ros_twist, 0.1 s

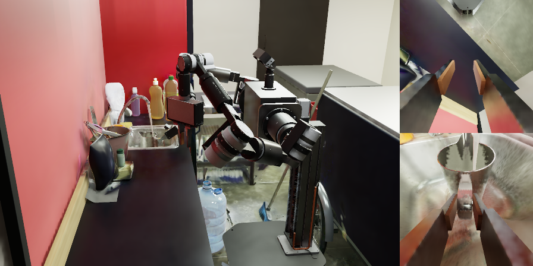R 523 -289 -14, 72 -32 -61, -41 -91 -1, 19. L 430 445 251, -1 0 -100, -67 74 1, 28. Camera 512 1775 774, -9 -93 -34, -99 10 0

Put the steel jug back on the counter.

right_twist: {linear: {x: 0.001, y: -0.001, z: 0.072}, angular: {x: 0.00, y: 0.00, z: 0.00}}
right_gripper: {position: 0.000}
left_twist: {linear: {x: 0.000, y: 0.000, z: 0.000}, angular: {x: 0.00, y: 0.00, z: 0.00}}
left_gripper: {position: 0.028}
